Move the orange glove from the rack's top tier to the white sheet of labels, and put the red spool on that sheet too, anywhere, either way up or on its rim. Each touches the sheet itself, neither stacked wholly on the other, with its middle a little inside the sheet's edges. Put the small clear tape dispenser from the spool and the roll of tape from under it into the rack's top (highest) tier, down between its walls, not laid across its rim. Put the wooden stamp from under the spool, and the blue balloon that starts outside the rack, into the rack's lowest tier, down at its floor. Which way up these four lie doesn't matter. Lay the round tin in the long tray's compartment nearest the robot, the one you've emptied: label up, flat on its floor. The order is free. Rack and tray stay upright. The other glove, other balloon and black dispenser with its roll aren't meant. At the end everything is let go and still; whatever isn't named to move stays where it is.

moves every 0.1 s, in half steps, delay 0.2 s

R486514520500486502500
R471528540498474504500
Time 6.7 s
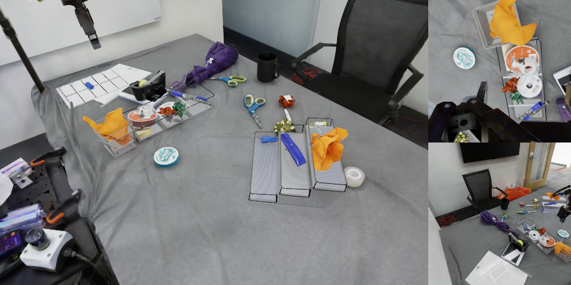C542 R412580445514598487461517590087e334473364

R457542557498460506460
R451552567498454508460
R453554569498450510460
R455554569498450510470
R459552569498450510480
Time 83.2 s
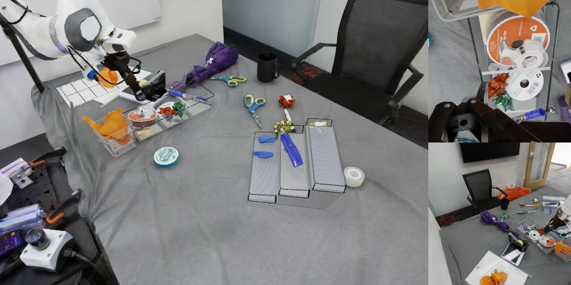C542 R430625451522597512453500588087e370481381

R488518502500498498500
R492516504
R494516502
R496512502
R498506500
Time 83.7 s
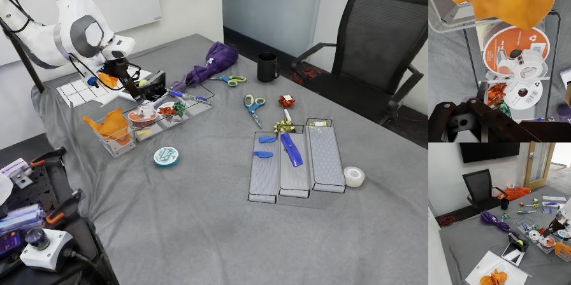C542 R428629451522597512451500587087e372482383

R498502502
hold
hold
R496500500
R496500498
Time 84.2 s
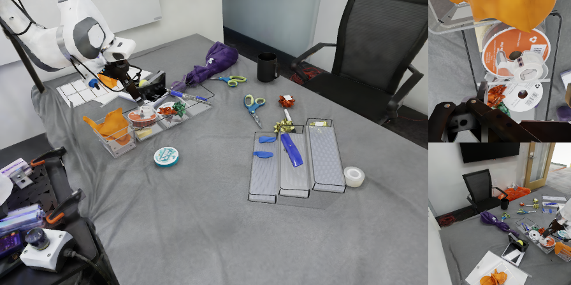C542 R428630451522597512452500587087e373483384

hold
hold
hold
R502516502
R506532506
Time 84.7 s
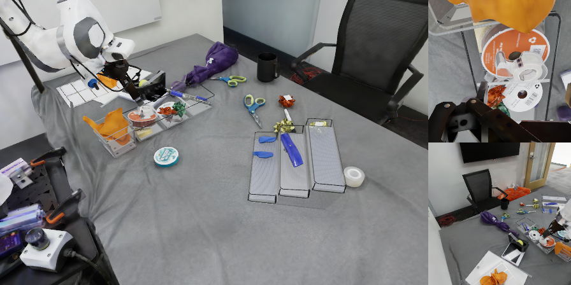C542 R428630451523597512452500588087e373483384

R510548510
R514554514
R514546514
R514540514
R512534512
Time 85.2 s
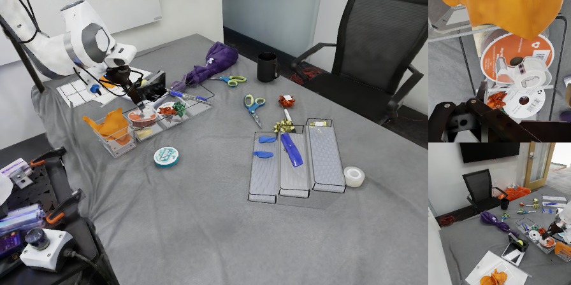C542 R429636452523597512452501588087e377486387

R510524510
R510520510
R510520508
R510520508
R508518506
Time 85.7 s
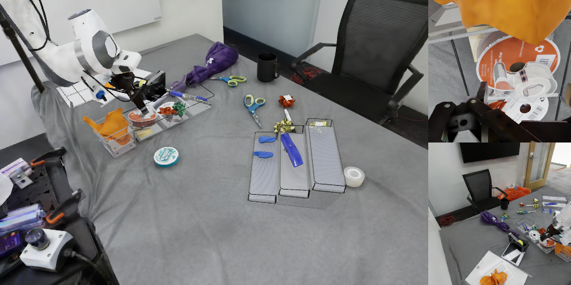C542 R430641453523597512452501588087e380490391

R506518506
R504518504
R502514504
R502510504
R504506504
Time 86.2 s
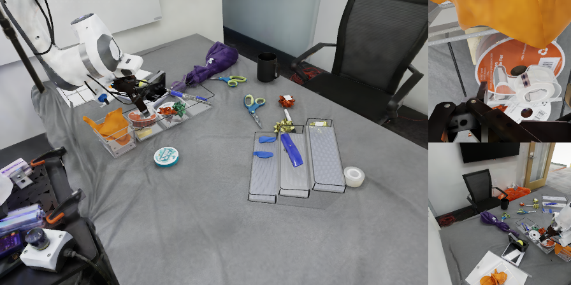C542 R430644453523597512452501588087e382491393

R504502504
R504502504
R502502504
hold
hold
